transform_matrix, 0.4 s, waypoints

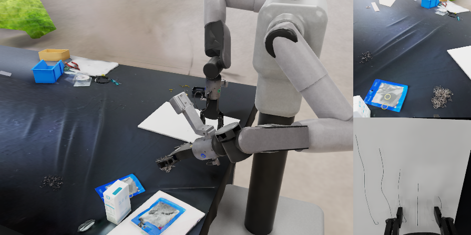R 227 40 33, 0 0 -100, -100 9 0, 53. L 251 426 159, 74 -32 -59, -37 -93 3, 70. Camera -46 1151 758, 30 -80 -51, -94 -35 -1
right matrix: -0.092 -0.996 0.002 0.227 -0.996 0.092 -0.001 0.040 0.001 -0.002 -1.000 0.033; gripper: 0.053
left matrix: 0.554 -0.373 0.744 0.251 -0.198 -0.928 -0.317 0.426 0.808 0.028 -0.588 0.159; gripper: 0.070

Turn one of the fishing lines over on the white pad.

right matrix: -0.090 -0.996 -0.002 0.227 -0.996 0.090 0.004 0.039 -0.003 0.002 -1.000 0.032; gripper: 0.044
